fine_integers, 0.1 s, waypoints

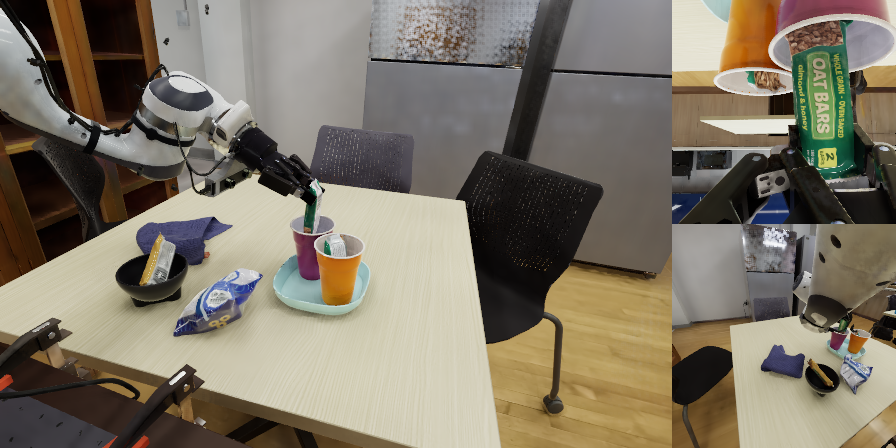R 604 -100 189, 0 -86 -51, 100 1 -2, 40. Camera 6 -339 436, 86 28 -43, 32 -95 4
60428,-10009,18924,15744,16082,-9213,4035

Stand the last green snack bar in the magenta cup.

61315,-10128,15324,15929,16024,-8906,143
